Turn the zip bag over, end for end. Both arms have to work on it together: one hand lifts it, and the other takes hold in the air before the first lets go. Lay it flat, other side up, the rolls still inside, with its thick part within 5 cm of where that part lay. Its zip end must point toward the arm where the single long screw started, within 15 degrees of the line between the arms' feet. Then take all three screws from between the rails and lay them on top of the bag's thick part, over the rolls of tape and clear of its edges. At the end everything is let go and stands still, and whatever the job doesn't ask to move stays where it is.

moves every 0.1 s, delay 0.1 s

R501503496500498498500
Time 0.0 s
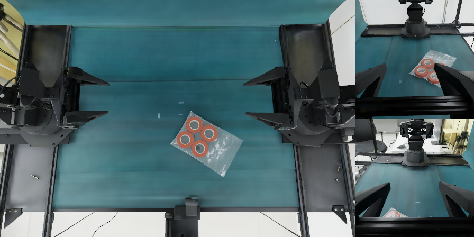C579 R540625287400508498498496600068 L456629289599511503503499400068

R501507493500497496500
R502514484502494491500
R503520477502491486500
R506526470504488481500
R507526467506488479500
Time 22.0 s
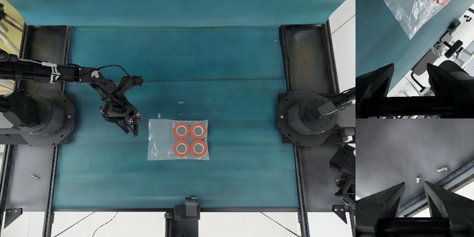C579 R639692233508599491567501574026 L461670270535569437570436469045

L429485459522524500500
L428488461522524500495
L428491462521524500500
L428493464521524500495
L428494467521524500500
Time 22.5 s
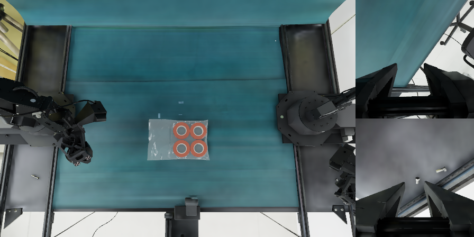C579 R639692233508599491568501573026 L429664251513587453554453430036

L429495469521524499500
L430494471520525498500
L431493473519525497495
L429495475519524497495
L433497481518521497494
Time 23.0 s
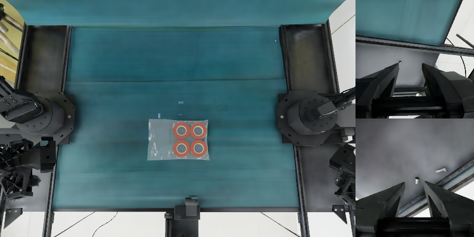C579 R639692233508599491568501573026 L395663239499598479524480405031

L438499487516519497500
L455499492511514497500
L468499494508509498500
L485499495504504499500
L494499494
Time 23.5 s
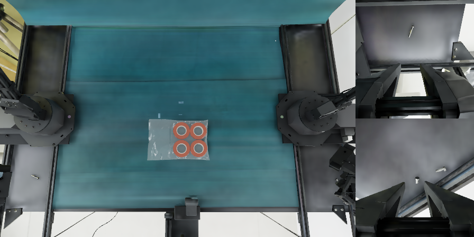C579 R639692233508599491568501573026 L372663236498600500499500400027

L499499494
L499499495
L499498495
L499498495
L500499496
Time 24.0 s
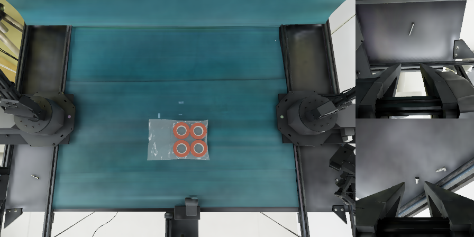C579 R639692233508599491568501573026 L371663235498600501499501400027

L500500497
hold
hold
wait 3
R501503500500498500500 L501505500500502500500
R502504499500497500500 L502511500500503500500
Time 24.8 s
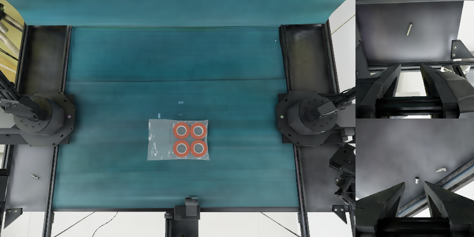C579 R639692233508599491568501573026 L371663234499600501499501400027

R503508499500495500500 L504524503500508500500
R503511499501495500500 L507536505501511499500
R502513500501496500500 L508544505501513499500
R501512500 L509547505501514500500
R501510500 L509546506501513500500
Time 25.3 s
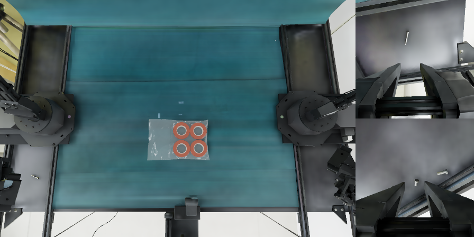C579 R640695233509599491564501577026 L372675234499600500483499401027

R501508500 L507544506501512500500
R500505501 L505535506501509500500
R500504501 L504526506501507500500
R500504501 L504515506501503500500
R500504501 L504508506
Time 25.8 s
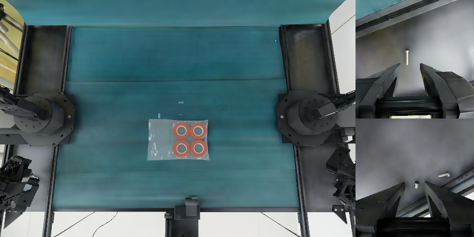C579 R640696233509599491564501577026 L373689234499600499468499405027

R500504501 L504504506
R500504501 L504503506
R500504501 L503503506
R500504501 L503503506
R500504502 L502502504
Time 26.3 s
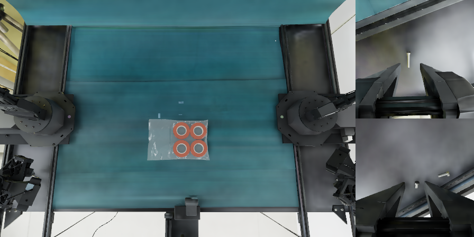C579 R640696233509599491564501577026 L374690235499600500468499405027

R500504502 L501501502
R500504501
R500504501
R500504501
R500504501
R500504501
R499502502 L500502500500501500500
R497500503 L500504499500502500500
R498500503500500500474 L500508499500503500500
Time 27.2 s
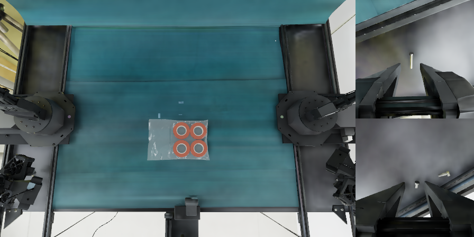C579 R640696233509599491564501577026 L374691236499600500467500406026

R498500502500500500474 L500510499
R498495501500500500488 L501510500
R498490500 L501510500
R498481499 L500508500
R497473498 L500506500
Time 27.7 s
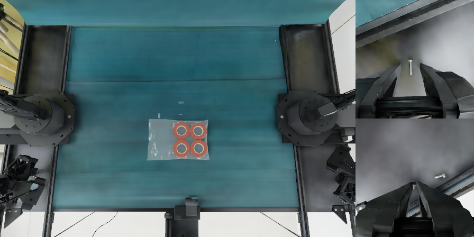C579 R639695235509599493564500577004 L374694235499600500465500406027

R498473495 L500505500
R498477494 L500504500
R498486493 L500504500
R498492493 L500504500
R499495492 L500504500
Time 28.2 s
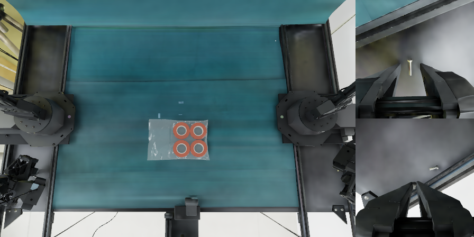C579 R639687236509599493563499578004 L374694235499600500465500406027

R500496493 L500504500
R500496493 L500504500
R500496493 L500504500
R500497494 L500504500
R500498496 L500504500
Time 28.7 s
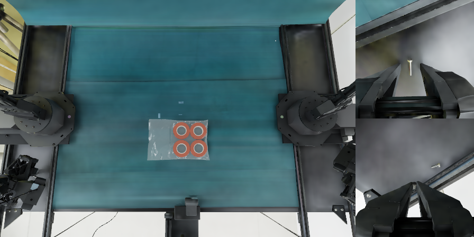C579 R639686234509599492563500578004 L374694235499600500465500406027

R500499498 L500504500
L500504500
L500504500
L500504500
L500504500
R494497499500499501497 L500502500
R487494498500498501497 L500500500
R471487497500495501497 L500500500500501500474
